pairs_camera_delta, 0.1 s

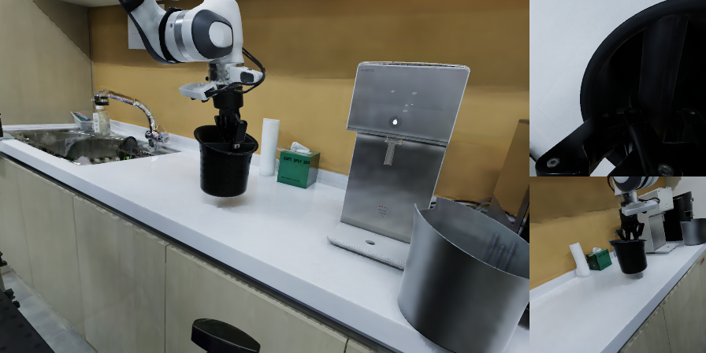R -85 -66 743, 4 93 37, -56 -29 78, 28. Camera 310, 11 -95 -28

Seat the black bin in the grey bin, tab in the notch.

position x=+5 y=+1 z=-8 grip=-28
